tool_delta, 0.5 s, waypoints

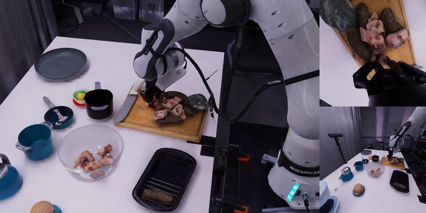R -25 923 1074, 0 100 0, -67 0 -74, 34. Camera 970, 0 66 75, 100 0 0

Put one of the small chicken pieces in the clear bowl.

R503515410500500500466
